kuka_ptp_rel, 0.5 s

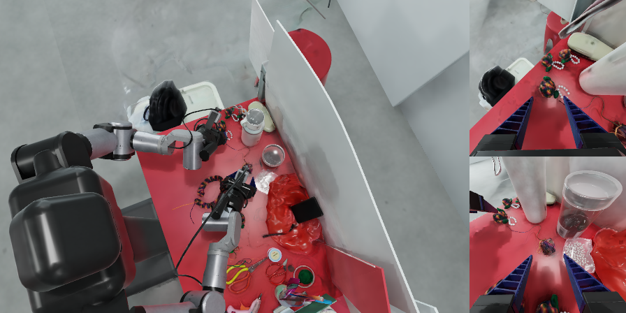R joints -54 -28 67 -79 -28 30 -59, 478 56 74, 53 55 -64, 72 -69 0, 65. L joints -25 22 -23 -95 -9 89 16, 443 282 72, 45 42 -79, 69 -73 1, 64. Camera 366 -113 1284, 8 21 -97, 93 -36 0

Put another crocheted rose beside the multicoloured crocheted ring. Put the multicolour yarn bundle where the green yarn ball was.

R: PTP_REL {A1 -2.49, A2 7.36, A3 2.95, A4 15.46, A5 -3.65, A6 -8.01, A7 -3.46}
R: GRIP(65.5)
L: PTP_REL {A1 -3.63, A2 -2.58, A3 0.83, A4 12.71, A5 -1.65, A6 -5.19, A7 -4.59}
L: GRIP(65.5)
